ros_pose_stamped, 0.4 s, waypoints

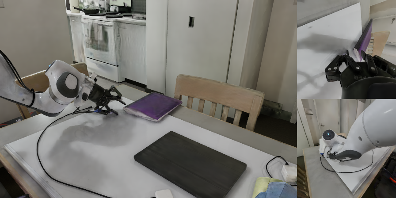R 706 294 36, 67 -34 -66, 58 -31 75, 53. Camera 71 -466 535, 67 61 -42, 68 -74 0
pose: {position: {x: 0.7060, y: 0.2945, z: 0.0360}, orientation: {x: 0.779, y: 0.472, z: 0.219, w: 0.351}}
gripper: {position: 0.0530}

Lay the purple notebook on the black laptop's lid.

pose: {position: {x: 0.7346, y: 0.2868, z: 0.0303}, orientation: {x: 0.777, y: 0.482, z: 0.213, w: 0.344}}
gripper: {position: 0.0525}
